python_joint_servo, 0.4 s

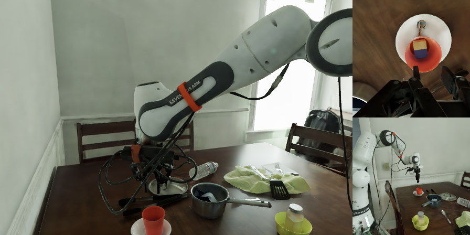R joints 6 28 1 -99 -5 127 70, 661 59 183, 0 -7 -100, 87 50 -4, 37. Camera 185 565 578, 60 -77 -22, -79 -62 3
arm.servo_j([0.101, 0.482, 0.011, -1.731, -0.083, 2.222, 1.226])
arm.gripper.move(0.037)

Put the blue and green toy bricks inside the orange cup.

arm.servo_j([0.098, 0.475, 0.013, -1.739, -0.080, 2.232, 1.215])
arm.gripper.move(0.038)
